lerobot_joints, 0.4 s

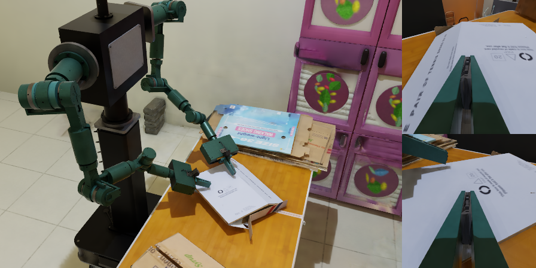R joints -84 85 32 -81 -54 43 76, 373 -36 86, 77 45 -46, 50 -86 0, 0. L joints 78 112 -86 -61 -12 14 35, 452 78 89, 71 -55 -44, -61 -79 1, 0. Camera 789 -1239 1211, -29 77 -56, 94 35 0
{"right_j1.pos": -84.2, "right_j2.pos": 85.1, "right_j3.pos": 31.8, "right_j4.pos": -80.7, "right_j5.pos": -53.9, "right_j6.pos": 42.5, "right_j7.pos": 76.3, "right_grip.pos": 0, "left_j1.pos": 78.1, "left_j2.pos": 112.2, "left_j3.pos": -85.5, "left_j4.pos": -60.9, "left_j5.pos": -12.0, "left_j6.pos": 14.1, "left_j7.pos": 34.8, "left_grip.pos": 0}

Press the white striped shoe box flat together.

{"right_j1.pos": -85.6, "right_j2.pos": 87.6, "right_j3.pos": 33.3, "right_j4.pos": -71.4, "right_j5.pos": -64.4, "right_j6.pos": 37.7, "right_j7.pos": 86.1, "right_grip.pos": 0, "left_j1.pos": 75.6, "left_j2.pos": 110.2, "left_j3.pos": -82.5, "left_j4.pos": -50.5, "left_j5.pos": -16.7, "left_j6.pos": 5.5, "left_j7.pos": 36.1, "left_grip.pos": 0}
